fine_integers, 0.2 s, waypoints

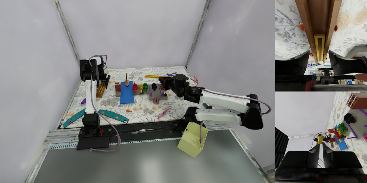R 235 -139 236, 97 18 -15, -15 -5 -99, 10. L 439 324 20, 0 2 -100, -14 -99 -2, 75. Camera -381 67 707, 73 -6 -69, -8 -100 0
23453,-13931,23622,-14250,11636,-10265,979,43854,32409,2014,-31187,2126,13,7521

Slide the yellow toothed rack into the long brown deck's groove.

23470,-13954,23623,-14255,11628,-10255,0,43862,32291,1733,-31241,2127,120,7606
